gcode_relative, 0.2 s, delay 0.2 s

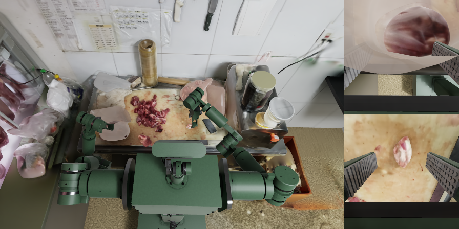R 499 -117 88, 3 2 -100, -99 -15 -3, 74. L 400 438 155, 31 0 -95, 0 -100 0, 85. Camera -181 28 1309, 52 -1 -86, 1 -100 2

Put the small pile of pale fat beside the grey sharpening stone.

T1 G91 G1 X-0.1 Y0.6 Z-17.9 A0.0 B0.0 C0.0 S67.7
